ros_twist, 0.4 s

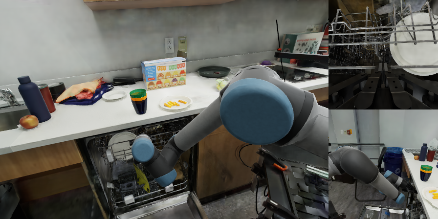R 848 -91 -130, 50 -72 -48, 82 57 0, 1. Camera 444 457 366, 39 -80 -45, -91 -41 -7

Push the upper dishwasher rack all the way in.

twist: {linear: {x: 0.002, y: -0.001, z: 0.000}, angular: {x: 0.00, y: 0.00, z: 0.00}}
gripper: {position: 0.000}
